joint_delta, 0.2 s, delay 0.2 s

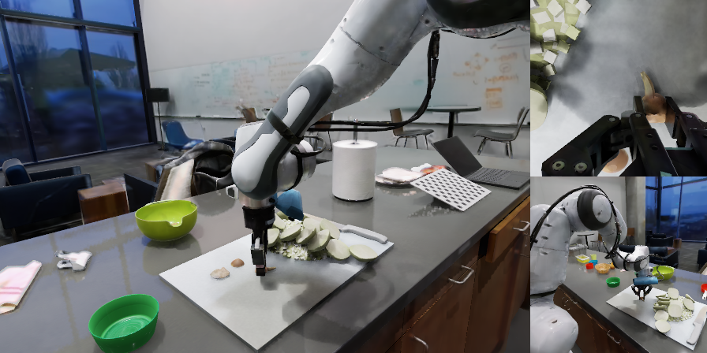R joints 10 19 -2 -121 2 141 -38, 573 74 22, 0 0 -100, -68 73 0, 24. Camera 51 507 429, 73 -64 -26, -67 -74 -4

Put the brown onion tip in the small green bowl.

R513440498522491414520476
